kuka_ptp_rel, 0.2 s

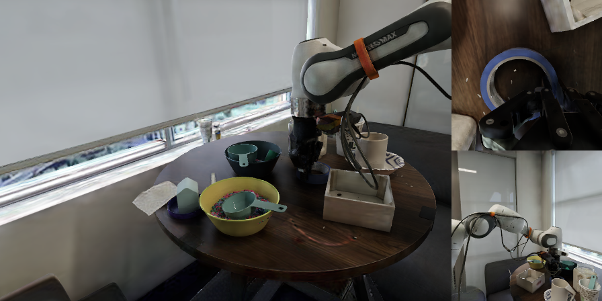R joints -4 22 5 -96 0 116 2, 651 16 25, -4 5 -100, 1 100 5, 13. Camera 291 621 393, 69 -61 -38, -68 -73 -7

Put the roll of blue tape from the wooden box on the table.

PTP_REL {A1 0.10, A2 -0.18, A3 -0.03, A4 -0.32, A5 -0.27, A6 0.32, A7 0.08}
GRIP(3.4)
